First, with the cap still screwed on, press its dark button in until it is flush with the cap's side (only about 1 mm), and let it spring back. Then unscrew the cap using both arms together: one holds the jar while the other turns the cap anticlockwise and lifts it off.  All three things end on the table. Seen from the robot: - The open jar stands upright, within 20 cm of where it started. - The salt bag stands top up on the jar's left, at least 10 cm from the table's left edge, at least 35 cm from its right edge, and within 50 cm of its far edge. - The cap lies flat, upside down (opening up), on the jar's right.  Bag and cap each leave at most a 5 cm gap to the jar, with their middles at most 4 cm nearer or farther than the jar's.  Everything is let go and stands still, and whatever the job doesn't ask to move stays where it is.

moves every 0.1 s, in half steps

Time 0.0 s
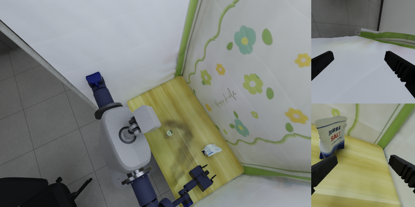C571 R602830234581539544555472421082e477810145 L437748406552582523572443540082e364743446

R495506506e496498500
R475524525503496499500e485496503
R444546550507492499500e471492503
R413562576511488501500e461488505
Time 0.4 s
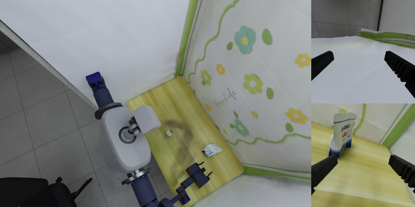C571 R595836241580536548558475423082e473809145 L437748406552582523572443540082e364743446

R375568600513480500500e454484505
R339560621518472500500e450480505
R306546633521466502500e448478504
R283526634525462504500e452476504
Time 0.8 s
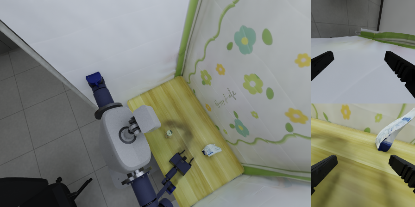C571 R560848266567529568574485434082e464805146 L437748406552582523572443540082e364743446

R276504626527460505500e458478503
R292486603528464508500e466480500
R329476577520468504500e472484501
R393480545512480502500e483490502
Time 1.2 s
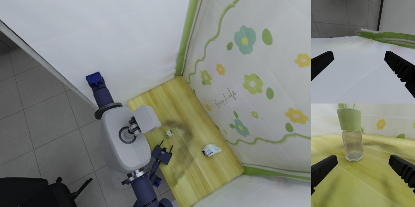C571 R521846285547519586588499452082e458801145 L437748406552582523572443540082e364743446

R457490518505492498500e493496501
R491496504
R499496502
R498496504
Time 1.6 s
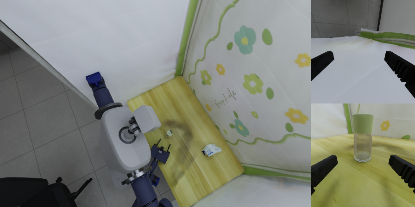C571 R518845286545518588589499454082e458802147 L437748406552582523572443540082e364743446

R498498504
R498498504
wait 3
R512510520e508514520
R535530566499502502500e530546563
R555536606e551564597
R545522596e546552585
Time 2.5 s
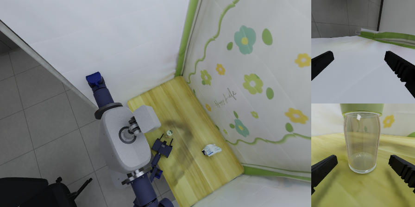C571 R526851300546518587588499453082e463809157 L437748406552582523572443540082e364743446

R521504547e522522539
R505498512
hold
hold
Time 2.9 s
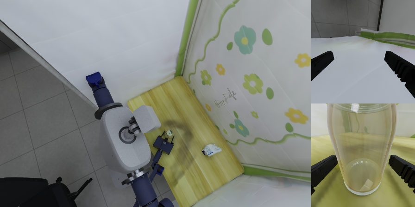C571 R527852304546518587588500453082e465812162 L437748406552582523572443540082e364743446

hold
hold
R500498500501498498460
R500500500500498500460
R500500500500500500460
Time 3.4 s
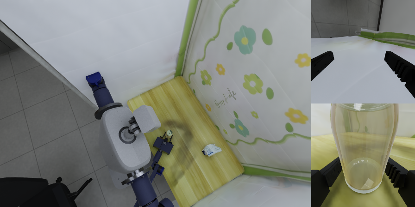C571 R527852304545518587589499454055e466812161 L437748406552582523572443540082e364743446

R500498500500500500460
R500500500500500500460
R500500500500500500460
R500492500
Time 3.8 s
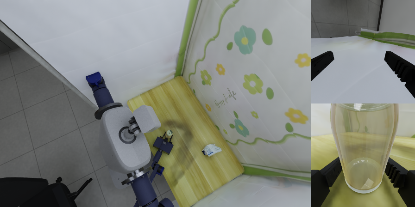C571 R527852304546518587589499454055e466812161 L437748406552582523572443540082e364743446

R500482500
R500478500
R500478500
R500488500
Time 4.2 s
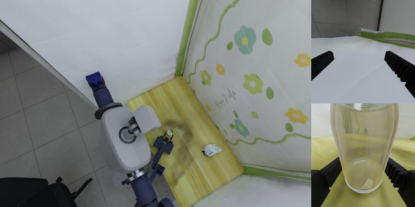C571 R527848304546518587589499454055e466811161 L437748406552582523572443540082e364743446

hold
hold
hold
R498496504498500499490e495500504
R501486516492502494490e486500518
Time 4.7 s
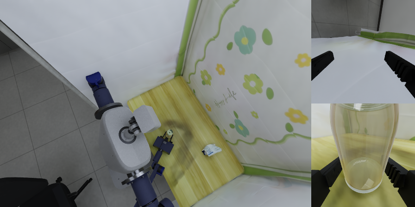C571 R527847305546520587589497454055e465811162 L437748406552582523572443540082e364743446

R500472530483504489490e474498536
R505456539477506488490e465496549
R511444535473506486490e459494560
R515440528472508490490e459490565
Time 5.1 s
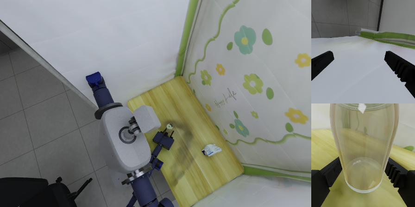C571 R529838312552530580586480452055e458810172 L437748406552582523572443540082e364743446

R520442517471508491490e462488564
R523444508475506491490e468488558
R518458500480506494490e474488545
R510474498488504498490e485492528
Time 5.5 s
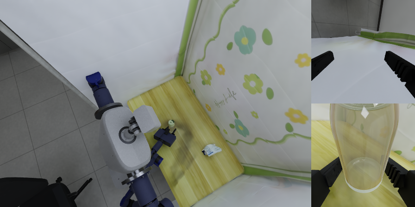C571 R532829313557541572582467454055e452808182 L437748406552582523572443540082e364743446

R504488500e494498511
hold
hold
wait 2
L501498503e498500499
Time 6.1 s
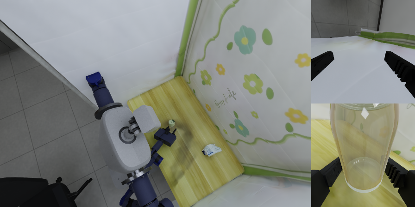C571 R532828313557542571582467454055e452808183 L437748406552582523572443540082e364743445

L503494508502498496500e495500497
L504488514505496494500e491502495
L505482521509494491500e486500493
L505470530511492488500e479502489
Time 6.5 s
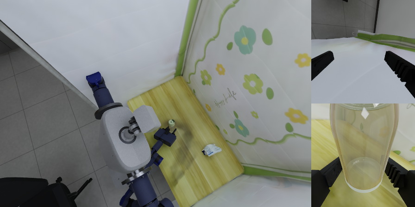C571 R532828313557542571582467454055e452808183 L438745410556578529568437539082e361743444

L504462536515492485500e473502486
L500456543517490484500e470502484
L495448547520488483500e466498482
L491440552524486483500e464494479
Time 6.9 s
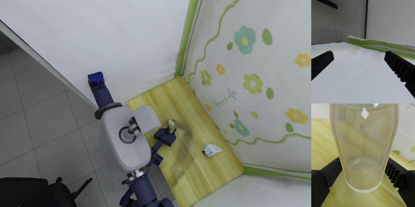C571 R532828313557542571582467454055e452808183 L437734419562565544556424534082e355743441

L485430555528484481500e462488478
L477416556533482481500e460484477
L470410557534480486500e458476473
L463394553541480486500e460472472
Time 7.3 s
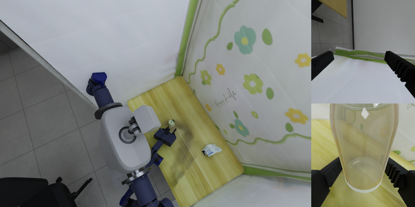C571 R532828313557542571582467454055e452808183 L432715431562543566542411519082e347739436

L456384545545480487500e462470473
L448370534548478487500e462464473
L445364523549478489500e466456475
L445360510551478493500e471452478
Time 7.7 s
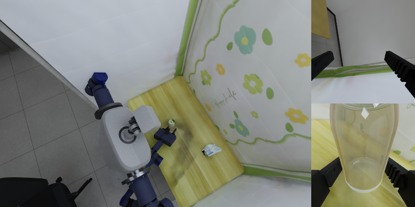C571 R532828313557542571582467454055e452808183 L421687438552510585532406491082e340731431

L445354494553478494500e477448479
L446350478555480495500e481446481
L450350462556480496500e486444484
L454354446556478496500e491438486
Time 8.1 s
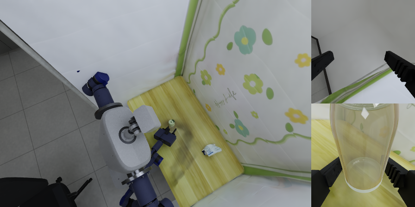C571 R532828313557542571582467454055e452808183 L409655432538472588532415459082e336719427

L458360433556480498500e498434487
L463368420553480498500e503436490
L468378411551482497500e506434492
L473388405549484496500e514438496
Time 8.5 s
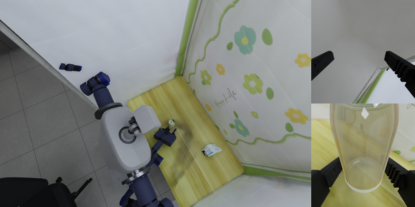C571 R532828313557542571582467454055e452808183 L401627414525438575539436434082e337706425

L476402404546484495500e516442499
L479416403544484494500e520444501
L480428404541488495500e523452503
L482440409537490494500e524456506
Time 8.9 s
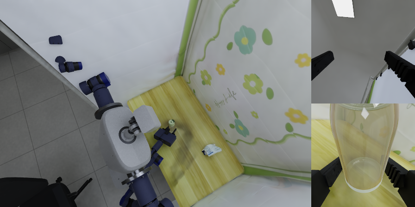C571 R532828313557542571582467454055e452808183 L395610394514417553544457421082e340696426

L484452419533490493500e525458504
L486462427529492493500e525464504
L488470437523492494500e521468502
L489478447519494494500e519472503
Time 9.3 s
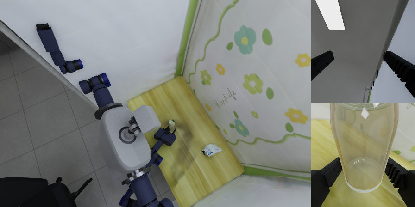C571 R532828313557542571582467454055e452808183 L392603379506407536548471417082e345689427

L490484459514496494500e516480504
L493490471511498497500e512486504
L495494484505498498500e507494504
L500498496e503496499
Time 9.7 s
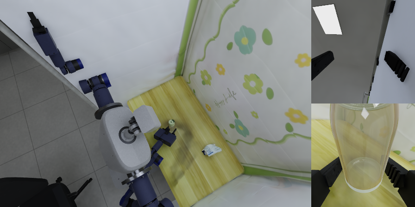C571 R532828313557542571582467454055e452808183 L390601374504405530548475416082e347686427

hold
hold
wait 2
L513496493503498504500e501496498
L548486478508492515500e506478492
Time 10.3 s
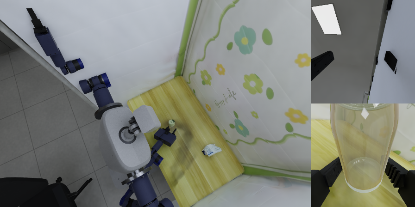C571 R532828313557542571582467454055e452808183 L393600372506404529551478417082e348684426

L599474457514484530500e516454482
L651472437522476543500e527428469
L694480419530468554500e537412456
L730500406539462563500e545398440
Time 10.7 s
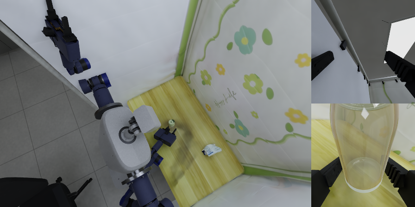C571 R532828313557542571582467454055e452808183 L428595358534407515569514429082e354669418

L760530397548458568500e556390423
L777566399558454571500e567388406
L781604408566452573500e575392391
L774640425570452573500e582400374
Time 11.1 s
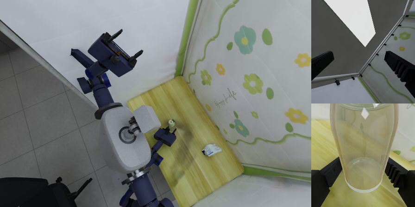C571 R532828313557542571582467454055e452808183 L486612339576435499563573474082e368647398

L758670448575454573500e589414361
L732688475576458569500e592432354
L700692501579462564500e593450348
L667688522578466561500e592468347
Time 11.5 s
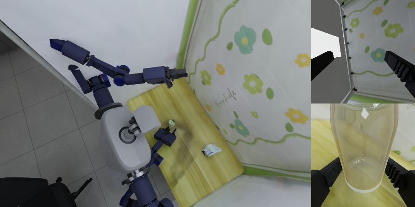C571 R532828313557542571582467454055e452808183 L533651335598480502517591539082e387634369

L636672538574470557500e590486351
L608650548569476550500e583502358
L581628552563480544500e575516370
L561604552556484540500e564524387
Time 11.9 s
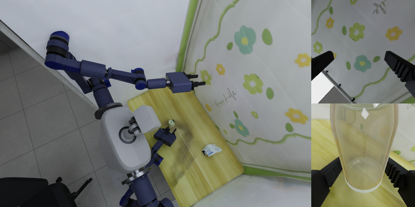C571 R532828313557542571582467454055e452808183 L554681346598512518479560577082e404634341

L545578544546488533500e555528404
L532556535537492524500e542528425
L521538525526496518500e531522446
L510520515517498511500e517514468
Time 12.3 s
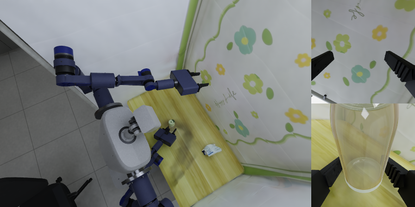C571 R532828313557542571582467454055e452808183 L560692352594523527466535588082e412639326

L503506506505498503500e507506488
hold
hold
hold
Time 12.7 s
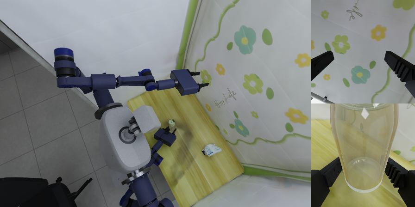C571 R532828313557542571582467454055e452808183 L560692353593523528466533588082e413639325

hold
L503520504493498505500e508500502
L504578514474492516500e533498510
L502652522448482529500e564500520
L491714518426472542500e593504529
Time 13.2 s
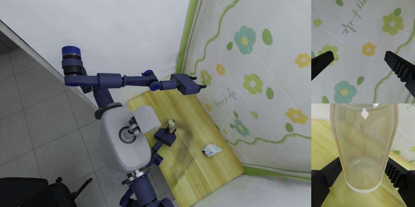C571 R532828313557542571582467454055e452808183 L561714356585544527452549572082e422640328

L470754498410462552500e613512534
L445770471400452556500e627524542
L416776445398444566500e637536545
L401746414402440566500e633550540
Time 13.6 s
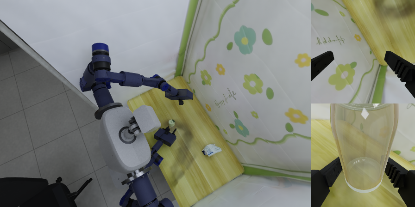C571 R532828313557542571582467454055e452808183 L547768347550587503413550506082e447645335

L400696398413440563500e619558535
L405652393422444558500e604560530
L418608403436452552500e585558524
L441572424454462541500e561546516
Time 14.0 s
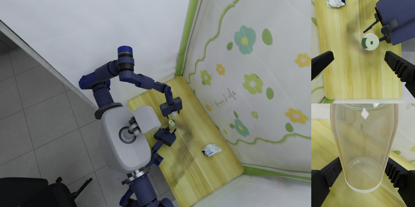C571 R532828313557542571582467454055e452808183 L529797327518593467411502455082e466656341

L465538455475478523500e536530510
L486514484491492509500e514512503
L497504496
hold
